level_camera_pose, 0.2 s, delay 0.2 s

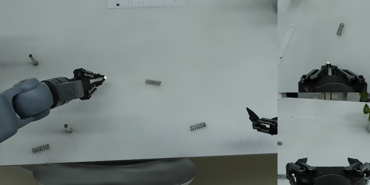R 357 837 301, -25 57 78, 95 1 30, 103. L -117 904 408, 47 72 51, 20 48 -85, 11. Camera 968, 0 93 37, 100 0 0
R589709325475557578595501530103 L471726352547572551520548415011

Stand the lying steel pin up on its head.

L469727353561559553541534415000
